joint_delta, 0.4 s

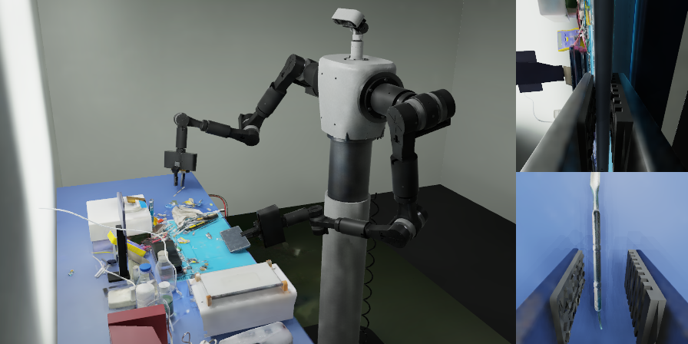R joints -67 61 94 -83 38 101 -54, 577 -483 32, 15 18 -97, 77 -63 0, 25. L joints -76 -96 154 -81 96 62 -4, 458 76 19, 98 -3 -21, -21 1 -98, 8. Camera 990 1678 878, -32 -88 -34, -94 34 0

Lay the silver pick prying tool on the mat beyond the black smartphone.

R499500500500501500498499 L502497497500504497502492
